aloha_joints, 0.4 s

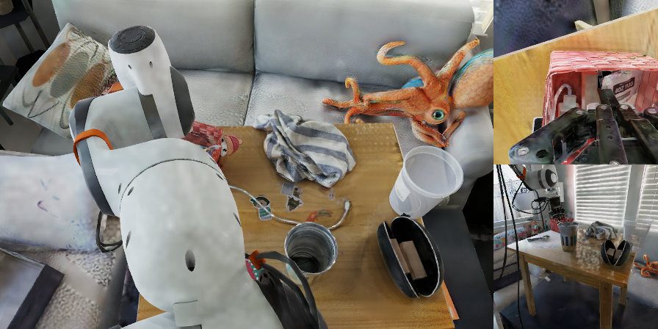R joints 12 18 17 -100 -11 122 124, 599 300 68, 12 -1 -99, 99 1 12, 3. Camera 143 24 800, 53 13 -84, 25 -97 1
[0.218, 0.316, 0.302, -1.737, -0.192, 2.137, 2.168, 0.04]

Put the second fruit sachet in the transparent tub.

[0.231, 0.354, 0.284, -1.728, -0.206, 2.163, 2.235, 0.52]
